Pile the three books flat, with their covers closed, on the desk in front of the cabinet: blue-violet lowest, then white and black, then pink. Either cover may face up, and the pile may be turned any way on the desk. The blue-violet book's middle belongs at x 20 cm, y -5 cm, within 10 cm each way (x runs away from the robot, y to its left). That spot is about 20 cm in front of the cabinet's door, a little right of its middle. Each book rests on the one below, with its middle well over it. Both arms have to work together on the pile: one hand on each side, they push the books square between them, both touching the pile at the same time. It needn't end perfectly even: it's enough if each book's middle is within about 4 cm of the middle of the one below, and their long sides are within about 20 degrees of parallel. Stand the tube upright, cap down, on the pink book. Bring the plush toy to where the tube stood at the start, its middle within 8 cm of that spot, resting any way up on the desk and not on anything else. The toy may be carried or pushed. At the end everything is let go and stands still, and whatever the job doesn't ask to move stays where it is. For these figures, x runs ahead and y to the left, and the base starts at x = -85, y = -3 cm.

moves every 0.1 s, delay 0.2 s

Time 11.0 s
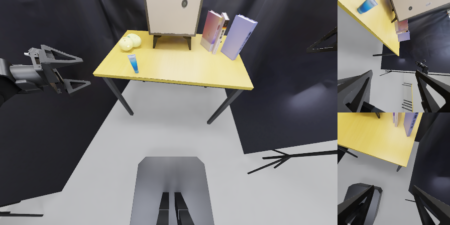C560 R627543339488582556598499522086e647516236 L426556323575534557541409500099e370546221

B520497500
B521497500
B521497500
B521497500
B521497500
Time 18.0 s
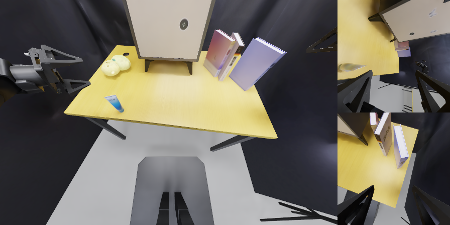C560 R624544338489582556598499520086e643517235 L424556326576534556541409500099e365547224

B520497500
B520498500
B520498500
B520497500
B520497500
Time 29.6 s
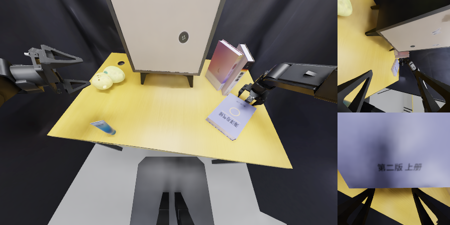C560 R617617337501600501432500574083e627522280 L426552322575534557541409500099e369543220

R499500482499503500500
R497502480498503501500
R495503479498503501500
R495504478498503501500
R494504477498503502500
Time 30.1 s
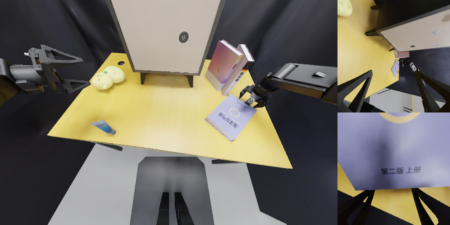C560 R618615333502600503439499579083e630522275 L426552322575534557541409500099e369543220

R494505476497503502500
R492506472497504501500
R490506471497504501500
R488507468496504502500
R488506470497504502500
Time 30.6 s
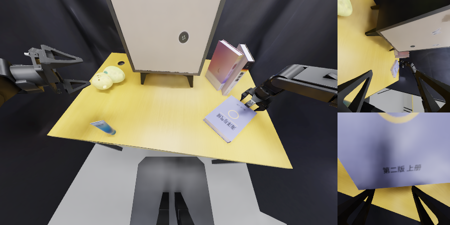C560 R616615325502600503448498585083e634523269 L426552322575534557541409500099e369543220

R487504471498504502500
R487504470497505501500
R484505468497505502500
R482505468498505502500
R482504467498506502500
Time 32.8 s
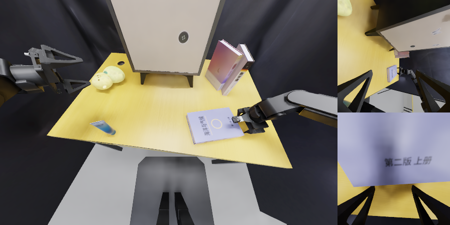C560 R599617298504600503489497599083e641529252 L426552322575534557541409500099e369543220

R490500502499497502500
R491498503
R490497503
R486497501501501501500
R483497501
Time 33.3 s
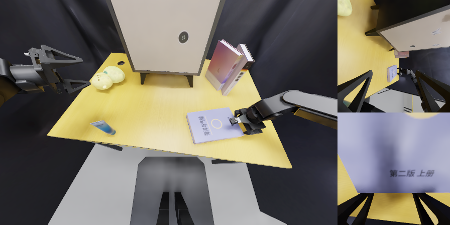C560 R596618297502600500486500599083e640530254 L426552322575534557541409500099e369543220

R479498498500499502500
R476498497500499503500
R474498496500499503500
R473499494499499502500
R471499494500499503500
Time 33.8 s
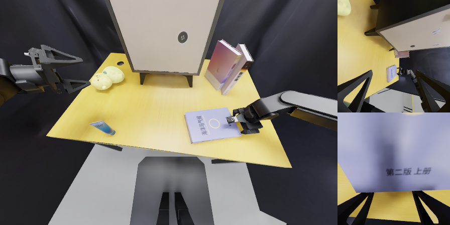C560 R591617298503600501491499600083e639531255 L426552322575534557541409500099e369543220

R470499494500500503500
R470498494
R468499494500499502500
R466499494499500503500
R465500492499499503500
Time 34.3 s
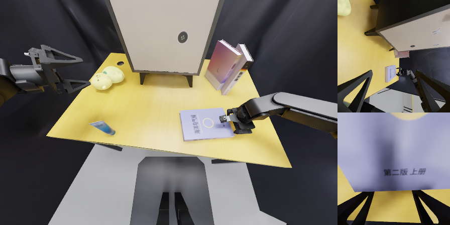C560 R581616298504600503496497600083e637535259 L426552322575534557541409500099e369543220

R466501493499499502500e490517510
R467501492498499503500e490517510
R465502492498500504500
R467500494499499503500
R467501494499498503500
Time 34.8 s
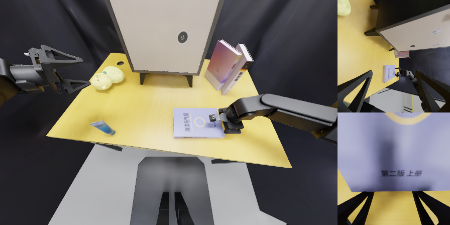C560 R570616298503600503500497600083e633541264 L427552322575534557541409500099e369543220

R467501494499498503500
R467501495498497502500
R468501495498497502500e483505522
R470501498499496502500e483500523
R473499499499495501500
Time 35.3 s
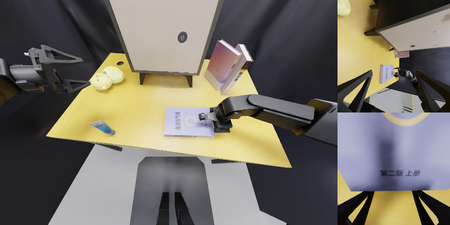C560 R558617298502600502502498600083e627546270 L426552322575534557541409500099e369543220

R474496504500497502500
R477498504500496501500
R485498503e489492518
R487499503e490488518
R490498504
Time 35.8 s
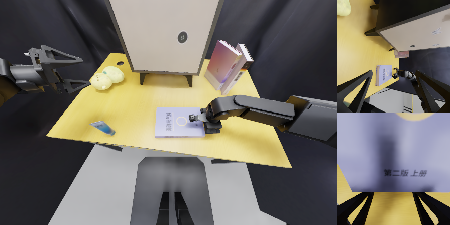C560 R548617298500600501497499600083e621548277 L426552322575534557541409500099e369543220

R489498503
R490498502500498501500
R491498502e492490513
R489499503e489488516
R491499503
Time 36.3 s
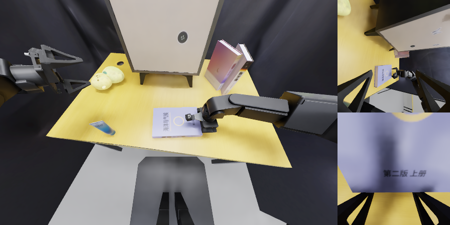C560 R545617299500600501496499600083e618546282 L426552322575534557541409500099e369543220

R491499502500498500500
R492499502
R492499502e491490512
R494499502e493490510
R498498502
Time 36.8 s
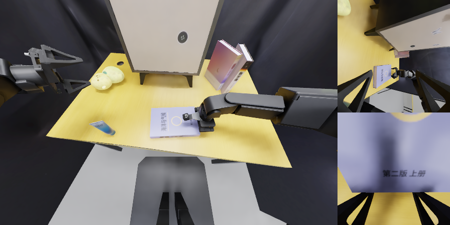C560 R541617300500600501495499600083e615544286 L426552322575534557541409500099e369543220

R498498501
R498498501
R498498501
R498498501
R498498501
R499498501
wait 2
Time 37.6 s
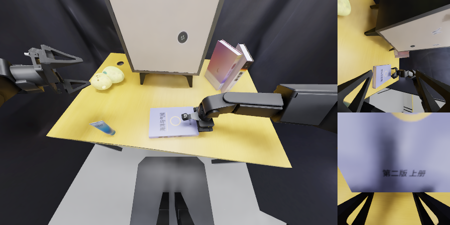C560 R541617300501600501494499600083e614541288 L426552322575534557541409500099e369543220

hold
R505493501
R510487501
R518478506502504501500
R524472507503508502500
R526466511505514503500e528469481
R523463513506517505500e527469480
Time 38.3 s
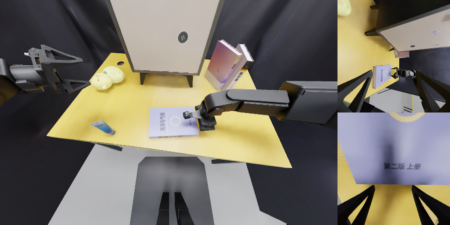C560 R546610302498600502501498600083e619536285 L426552322575534557541409500099e369543220

R523461513506516504500
R524465510505517505500
R523463514506517505500
R524462514506518505500
R524463515507518505500
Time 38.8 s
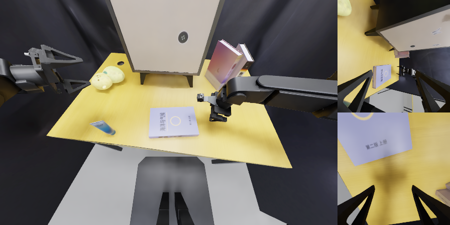C560 R554595309492599510529493595083e628526276 L426552322575534557541409500099e369543220

R524464514506518504500
R524464515506518504500e514479477
R524465516506517505500e513480478
R526467516506518504500
R526470515506519504500
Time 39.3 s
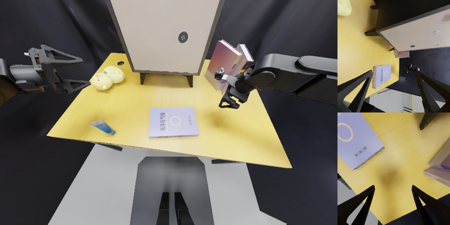C560 R565578318488597523562489578083e636518266 L426552322575534557541409500099e369543220

R524469517506518504500
R526469518506518504500
R526471519506518504500
R528473520506520504500
R528474522506520504500
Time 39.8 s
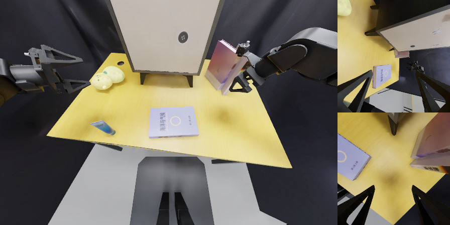C560 R573566326489594533581489558083e639514261 L426552322575534557541409500099e369543220

R527474522505519505500
R527475523505520505500
R527476524506520504500
R524477524506519504500
R522478525505519505500e497491505
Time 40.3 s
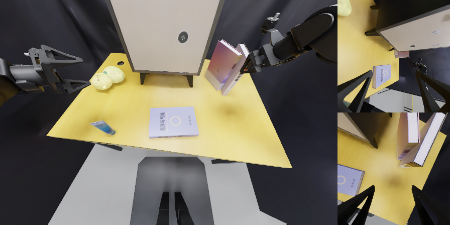C560 R584556337494590544596493526083e639512260 L426552322575534557541409500099e369543220

R517479523505515504500e496491507
R517482519504513502500
R512493510502508501500
R506496504
R505497501
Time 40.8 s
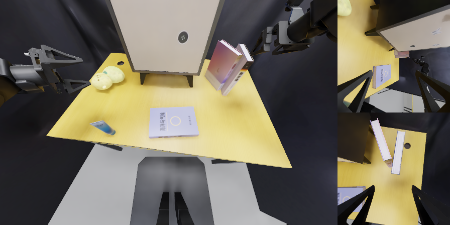C560 R591548346500587550600499502083e638510262 L426552322575534557541409500099e369543220

R504497500
R505497500
R504497500
R504498500
R504498500
R503498500
R502498500
R501498500
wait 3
R503507506500497500500
R505516511500495500500
R509530514498497501495
R507538513496498501495
R504535507495499501500
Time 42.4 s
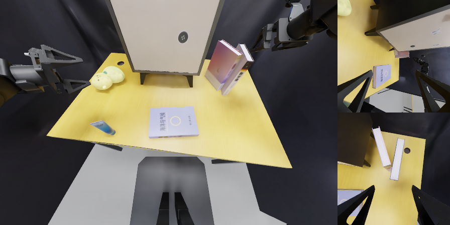C560 R593549352497583555600498508081e638510263 L426552322575534557541409500099e369543220

R498527507496500501500
R494526506497499501500
R493529505496499501500
R496528502495500500500
R496522501496499500500
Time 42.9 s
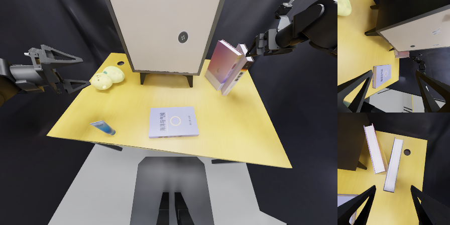C560 R595557357497584554600498508078e637513265 L426552322575534557541409500099e369543220

R495519500497499500500
R497519500497500500500
R495521500496499501500
R495521500496499501500
R496521500497499500500
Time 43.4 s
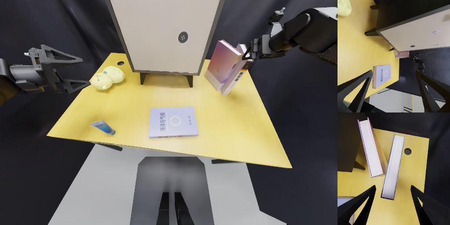C560 R595561359497584554600499508078e635515267 L426552322575534557541409500099e369543220

R495519499497499500500
R495517497496499500500
R495514496496499500500
R495513496497499500500
R495512496
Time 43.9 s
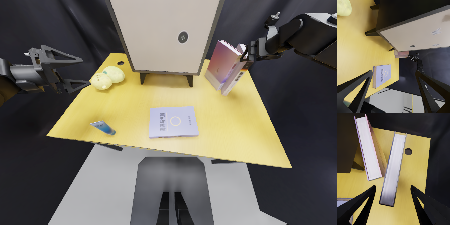C560 R595563360497584554600499508078e635516268 L426552322575534557541409500099e369543220

R495512496497499501500
R496510497
R497505498
R499502499
hold
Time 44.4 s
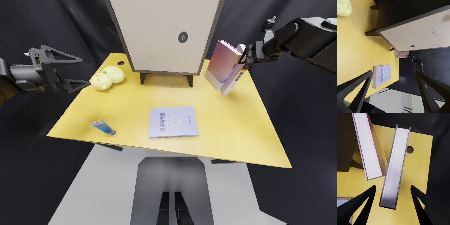C560 R594566359497585552600499509078e635517269 L426552322575534557541409500099e369543220

hold
hold
hold
hold
R500499500500500500460
R500499500500500500460
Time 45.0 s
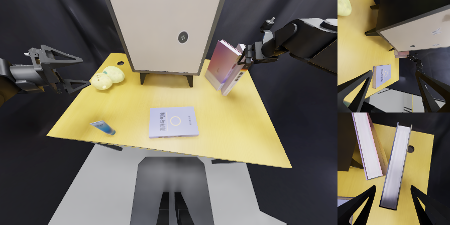C560 R594566359496586551600499509071e635517269 L426552322575534557541409500099e369543220

R500499500500500500460
R500499500500500500460
R499499500500500500468
R499499500500500500472
R499499500500500500472
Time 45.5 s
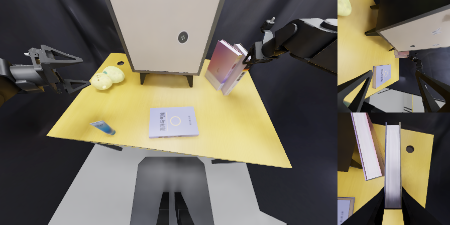C560 R594566359496586552600499508029e635517269 L426552322575534557541409500099e369543220

R499499500500500500472
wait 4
R504490494500502499490
R508480489500504498490
R514469476501505498490
R520461465502506498490
R520460464504505500490
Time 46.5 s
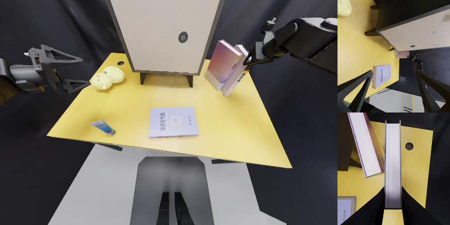C560 R596565352500589546600499502029e637515264 L426552322575534557541409500099e369543220

R514462469505503503490
R507464470506502504490
R504468484507501502490
R501472482507500504490
R499476475506501508490
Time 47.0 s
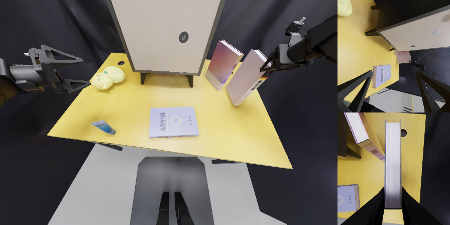C560 R602560336501590544600501496029e642511251 L426552322575534557541409500099e369543220

R500478465505500509490
R504483478504501504490
R498488480504500506490
R489491476505500512490
R489490471504499511490
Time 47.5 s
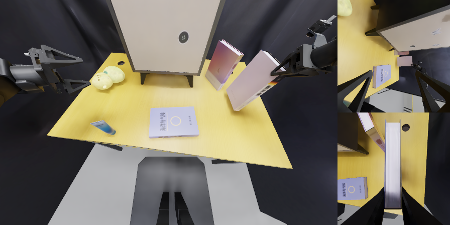C560 R598557323485588546598520495029e646508236 L427552322575534557541409500099e369543220

R489493474504499510490
R482494478505499514490
R485492483505499510490
R485495485504499510490
R478498485504499515490
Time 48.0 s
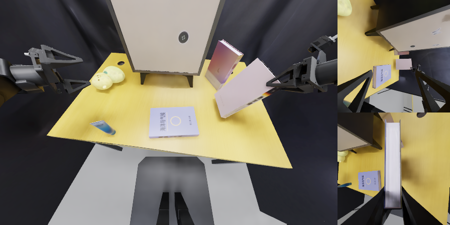C560 R590559311466582545592540497029e647506227 L426552322575534557541409500099e369543220

R484498487503499510490
R483501487502499509490
R475500490504499514490
R477499489503498511490
R477502489502498510490
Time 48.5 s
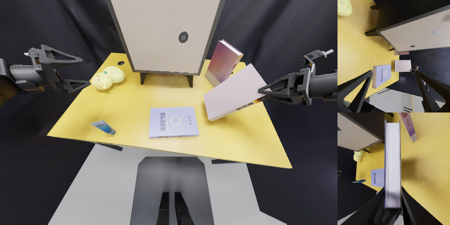C560 R579561307447570548579561499029e647504224 L426552322575534557541409500099e369543220

R472507492503499514490
R479500493502498509490
R491495495499498503490
R488486499503499505490 Le499492500
R475492500505499511490 Le498487499
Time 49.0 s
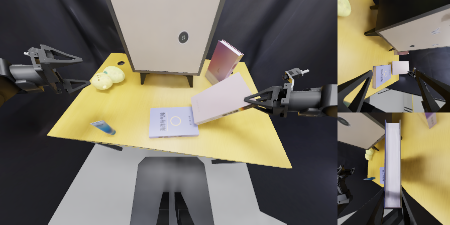C560 R570568301437562547570572498029e647505228 L427552322576533557541409499099e369542220

R478491498503498508490
R475499493500497509490
R472495497504499512490
R464499495502497513490e499523517
R462502494502497513490e498531518
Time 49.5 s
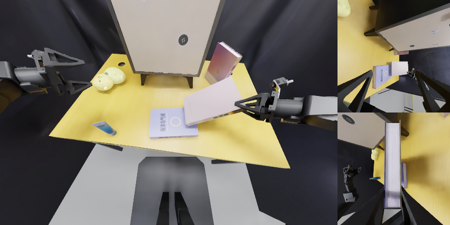C562 R562576297429551548559581501029e647514231 L427558319575533557541409499099e370546216

R461503494503498514490
R473494500505498510490
R476495501505498509490
R474503499504499508490
R465509495502499510490
